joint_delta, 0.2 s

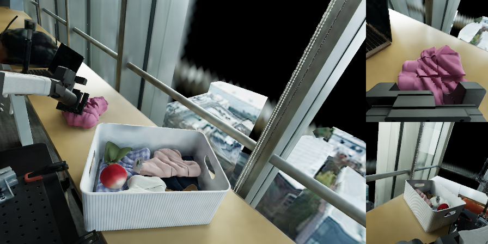R joints 47 154 132 -18 0 0, 454 486 24, 52 56 -64, 73 -68 0, 59. Camera 272 -377 537, 62 62 -48, 77 -59 23

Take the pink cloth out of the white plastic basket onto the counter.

R501498503493500501499
